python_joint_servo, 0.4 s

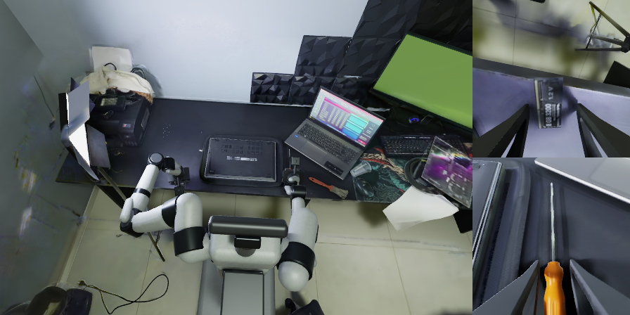R joints 22 15 4 -124 9 47 0, 488 -239 13, 79 -1 -61, -1 -100 1, 34. L joints -5 55 -4 -101 -55 -71 -72, 379 320 15, 0 1 -100, -23 97 1, 51. Camera -170 23 1191, 52 2 -85, 6 -100 1
right.servo_j([0.376, 0.268, 0.065, -2.158, 0.160, 0.813, 0.004])
right.gripper.move(0.034)
left.servo_j([-0.081, 0.959, -0.077, -1.771, -0.960, -1.235, -1.261])
left.gripper.move(0.051)

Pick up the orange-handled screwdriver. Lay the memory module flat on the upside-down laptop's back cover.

right.servo_j([0.383, 0.244, 0.068, -2.151, 0.134, 0.797, -0.015])
left.servo_j([-0.081, 0.943, -0.077, -1.762, -0.983, -1.239, -1.251])
left.gripper.move(0.052)
